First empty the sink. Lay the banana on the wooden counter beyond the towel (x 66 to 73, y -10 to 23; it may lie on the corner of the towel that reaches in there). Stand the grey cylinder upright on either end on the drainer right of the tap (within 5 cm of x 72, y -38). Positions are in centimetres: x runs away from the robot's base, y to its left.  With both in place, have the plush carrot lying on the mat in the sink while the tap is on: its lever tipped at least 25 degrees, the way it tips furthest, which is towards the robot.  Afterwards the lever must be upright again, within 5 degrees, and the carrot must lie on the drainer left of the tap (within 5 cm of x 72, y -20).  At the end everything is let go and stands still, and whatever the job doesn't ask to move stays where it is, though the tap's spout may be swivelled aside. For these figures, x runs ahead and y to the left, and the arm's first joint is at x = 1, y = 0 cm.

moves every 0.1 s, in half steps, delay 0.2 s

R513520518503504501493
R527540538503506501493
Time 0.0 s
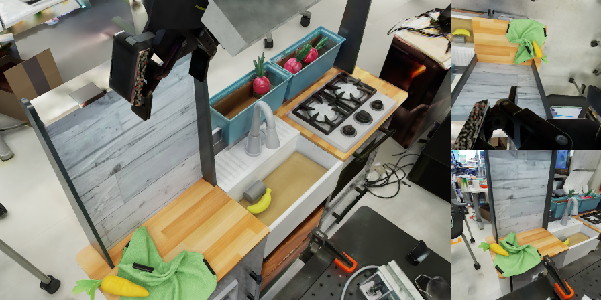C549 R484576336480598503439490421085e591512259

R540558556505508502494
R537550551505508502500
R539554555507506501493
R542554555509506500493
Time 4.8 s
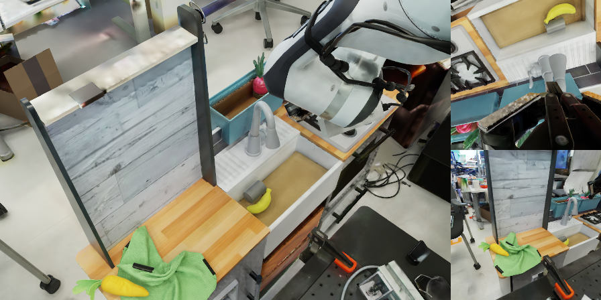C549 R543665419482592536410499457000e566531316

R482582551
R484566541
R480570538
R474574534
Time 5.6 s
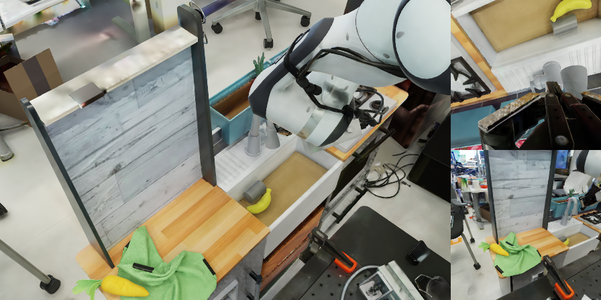C549 R538686427483591537409500458000e563547331

R419514479
R414502483
R421494491
R437494499
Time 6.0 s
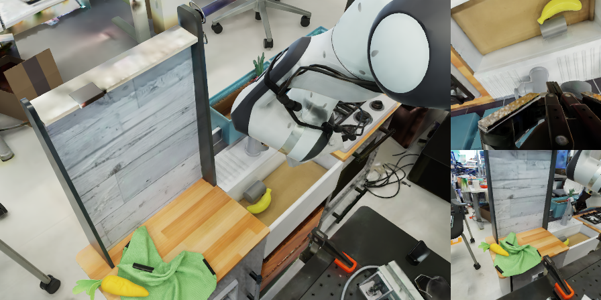C549 R530692424482591537410500456000e560552333

R464496504
R474500510
R480502514
R481502516
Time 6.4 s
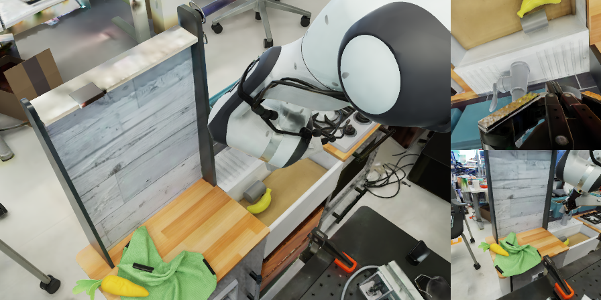C549 R518692422482591538410501456000e552553330

R477502513
R476502509
R477502508
R477502508
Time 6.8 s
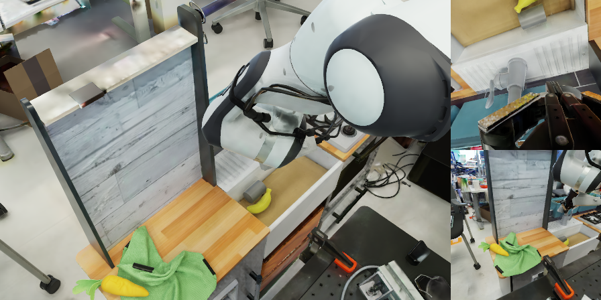C549 R515692423483591539410502457000e548554329

R479502508
R486502507
R491502504
R495502504
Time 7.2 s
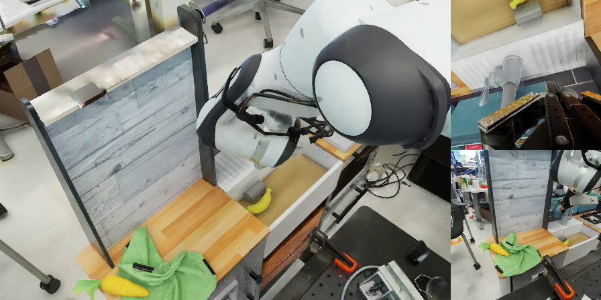C549 R512692424483590539410502457000e546555328

R497500504
hold
hold
hold
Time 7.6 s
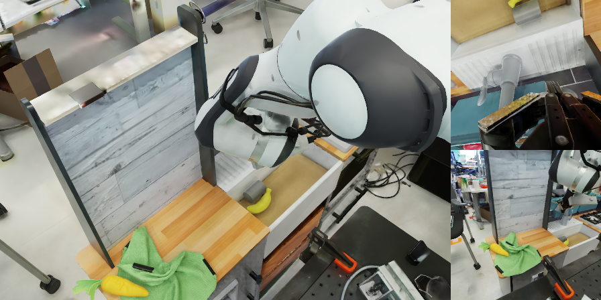C549 R512692424483590539410501457000e545556328

hold
hold
hold
hold
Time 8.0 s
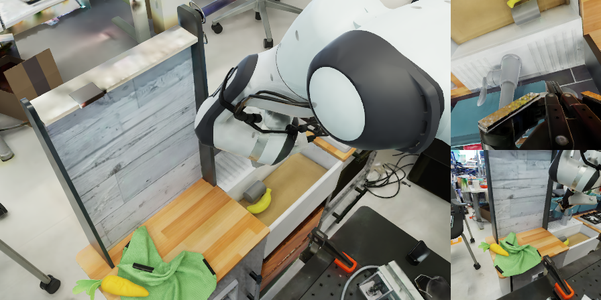C549 R511692424483591538409501457000e545556328

hold
R520518486
R539536470
R556550460
